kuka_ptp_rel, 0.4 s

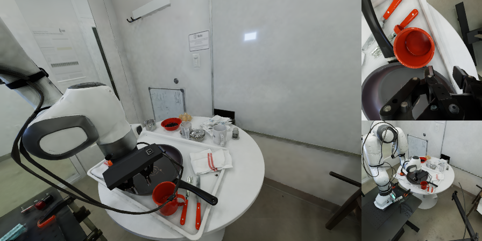R joints -25 6 3 -162 0 173 -91, 357 -140 146, 8 -3 -100, -94 34 -9, 39. Camera 208 -462 517, 70 56 -44, 56 -81 -14

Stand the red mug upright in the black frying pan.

PTP_REL {A1 -8.41, A2 3.44, A3 7.01, A4 -2.78, A5 0.51, A6 11.46, A7 -2.27}
GRIP(37.7)
